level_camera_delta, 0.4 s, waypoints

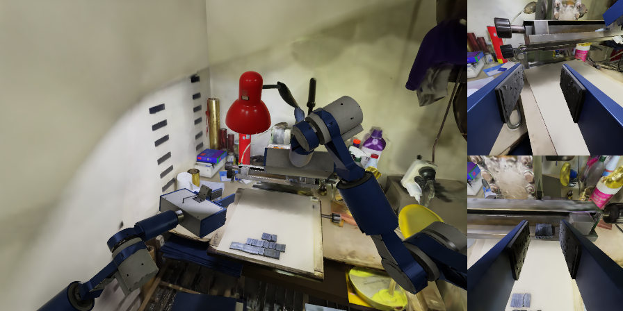R 177 321 566, 20 66 73, 97 -2 -24, 32. L -26 380 551, 61 20 77, 79 0 -62, 40. Base. Camera 608, 0 41 91, 100 0 0

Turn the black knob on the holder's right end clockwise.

R520488481504465488520 L500500500500500500499 B500500501
